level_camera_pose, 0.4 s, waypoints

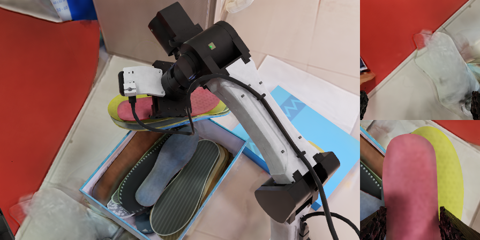R -49 629 367, -46 88 9, -12 -16 98, 49. L -340 617 112, -22 88 42, 88 0 47, 94. Camera 918, 0 88 47, 100 -1 0
R488657342454588509488484598049 L415654278478588542588500547094

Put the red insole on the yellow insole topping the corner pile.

R487661348459591511493485599068
